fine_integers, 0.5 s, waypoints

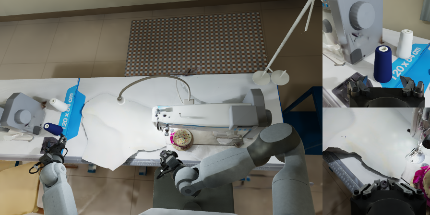R 313 155 21, 45 46 -76, 71 -70 0, 18. L 369 743 72, 69 53 -50, 61 -79 1, 79. Camera 152 1 1074, 36 15 -92, 5 -99 -14
31265,15484,2065,-25109,-10575,-9212,1786,36865,74306,7195,-23438,-8039,-13546,7928

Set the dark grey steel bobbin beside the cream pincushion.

31197,15479,993,-25168,-10484,-9120,376,36877,74307,7214,-23442,-8035,-13553,8050
